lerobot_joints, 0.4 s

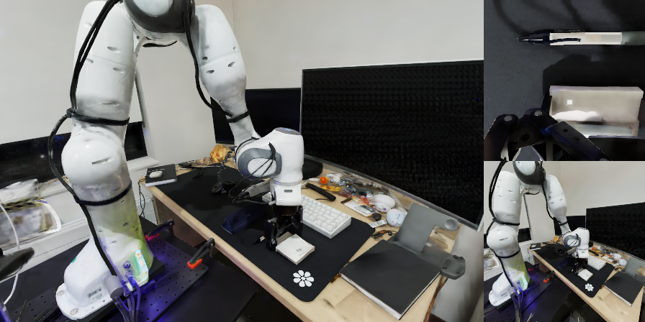R joints -26 18 -15 -145 10 161 53, 306 324 12, 0 -2 -100, 24 97 -2, 83. Camera 565 -211 502, -56 75 -35, 81 59 -5
{"j1.pos": -26.2, "j2.pos": 17.8, "j3.pos": -14.6, "j4.pos": -145.1, "j5.pos": 9.7, "j6.pos": 161.4, "j7.pos": 53.1, "grip.pos": 94}

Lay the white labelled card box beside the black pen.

{"j1.pos": -28.3, "j2.pos": 18.9, "j3.pos": -12.8, "j4.pos": -144.0, "j5.pos": 11.9, "j6.pos": 162.1, "j7.pos": 49.8, "grip.pos": 48}
